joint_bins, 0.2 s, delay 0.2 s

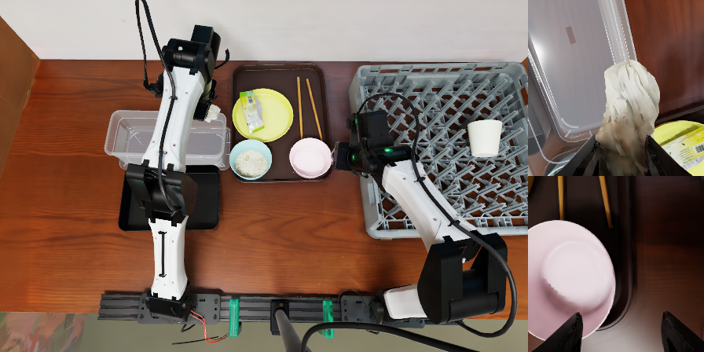R joints 12 94 63 -32 -6 15, 378 -162 109, 42 18 -89, 0 -98 -20, 46. L joints -9 135 143 -91 -14 -84, 476 214 179, 17 22 -96, 96 -26 11, 23. Camera 38 35 903, 34 1 -94, 1 -100 -1

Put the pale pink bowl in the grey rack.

128 128 128 128 128 128 129 136 131 116 130 134 123 0
